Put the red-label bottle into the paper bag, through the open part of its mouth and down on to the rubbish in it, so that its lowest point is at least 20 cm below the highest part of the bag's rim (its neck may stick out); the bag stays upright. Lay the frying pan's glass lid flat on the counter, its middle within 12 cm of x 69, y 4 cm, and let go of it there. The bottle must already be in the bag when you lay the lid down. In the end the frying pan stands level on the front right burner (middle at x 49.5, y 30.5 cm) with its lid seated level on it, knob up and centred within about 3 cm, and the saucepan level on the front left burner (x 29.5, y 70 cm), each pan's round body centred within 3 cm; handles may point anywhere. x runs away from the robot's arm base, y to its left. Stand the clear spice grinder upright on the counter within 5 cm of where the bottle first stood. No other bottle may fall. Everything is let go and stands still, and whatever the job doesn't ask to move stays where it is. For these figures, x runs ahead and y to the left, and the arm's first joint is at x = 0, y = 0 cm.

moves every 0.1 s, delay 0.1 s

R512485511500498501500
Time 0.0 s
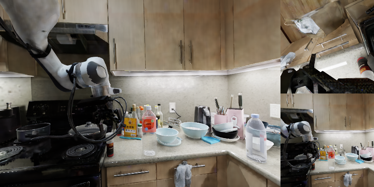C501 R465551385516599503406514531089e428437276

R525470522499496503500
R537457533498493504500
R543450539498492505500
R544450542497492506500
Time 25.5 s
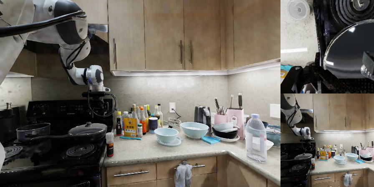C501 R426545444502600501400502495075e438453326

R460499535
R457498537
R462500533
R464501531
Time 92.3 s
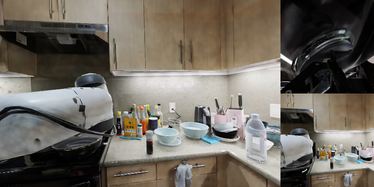C501 R329571408442575467492454411030e460510354

R498499496502496500490
R498499497502497500490
R498499497502497501490
R498499497501497502490
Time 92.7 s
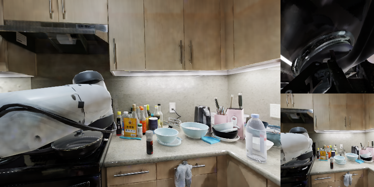C501 R329571408444576467492455411030e459508354

R498499497501497502490
R498499497501497502490
R498499497501497502490
R498499497501497502490
R498499498501498502490
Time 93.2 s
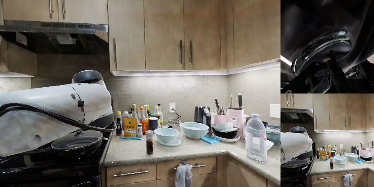C501 R329571408444576466493455411030e458508354

R498499498
R498499498
R498498498
R498498498
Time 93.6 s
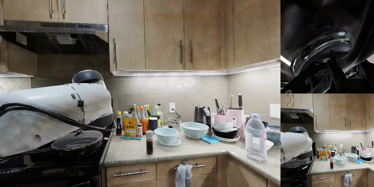C501 R329571408444576466494456410030e458507354

R498498499
R498498499
R498498500
R499498500
R499498500
R499498501
R499498501
R500498501
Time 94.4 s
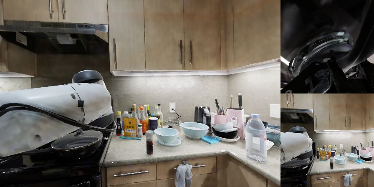C501 R329571407444576466495456410030e458508354

R500498501
R500498501500500501540
R500498501500500501540
R500498501500500501540
R501499501500500500537
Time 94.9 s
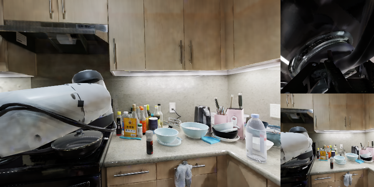C501 R328571407444576466495456410043e458507354

R501499501500500500528
R501499501500500500519
R501499501500500500510
hold
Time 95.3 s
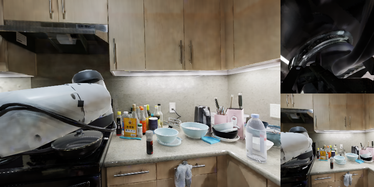C501 R328571407444575466495456410075e458507354

hold
hold
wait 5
R495484507500499501500
R490468514
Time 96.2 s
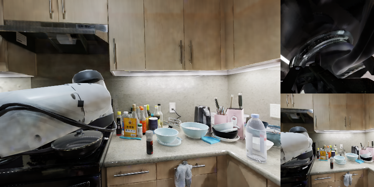C501 R329570408444575466495456410075e458507354

R496456524
R501452531
R510454536
R516456539
